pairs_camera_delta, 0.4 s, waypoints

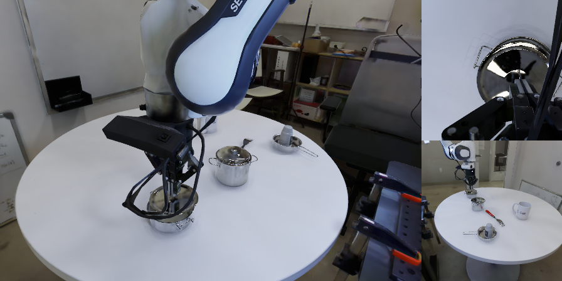R -75 99 521, -5 88 47, -87 -26 41, 2. Camera 414, 5 -88 -46

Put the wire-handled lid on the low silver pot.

position x=-5 y=+3 z=+2 rotation rx=-0.5 ry=+0.5 rz=+0.4 grip=-1
